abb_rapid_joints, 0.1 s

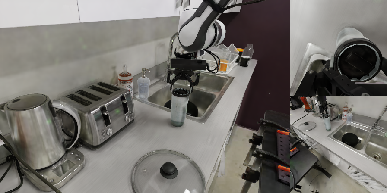R joints 15 23 -23 -128 15 149 48, 541 -82 354, 0 0 -100, 92 38 0, 78. Camera 296 624 703, 47 -75 -46, -84 -54 2
MoveAbsJ [14.9,22.8,-22.5,-128.0,15.3,148.6,48.3], vmax, fine, tool0;
g_MoveTo 77.6;

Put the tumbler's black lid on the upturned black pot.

g_MoveTo 87.6;
